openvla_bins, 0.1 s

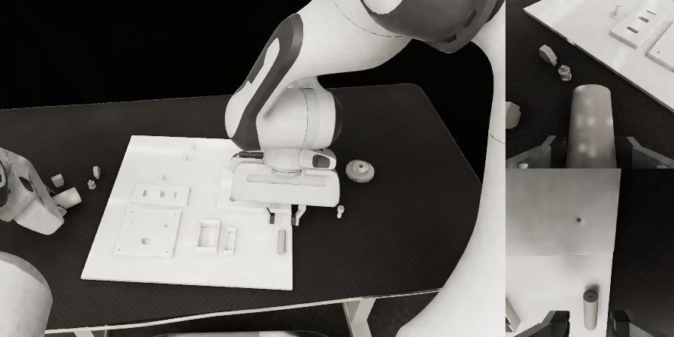R 58 96 846, -5 96 29, 100 7 -5, 31. L -394 70 881, 37 43 83, 60 57 -56, 32. Camera 726, 0 -69 -73

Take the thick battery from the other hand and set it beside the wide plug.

128 128 128 128 127 128 111 128 128 128 128 128 128 0
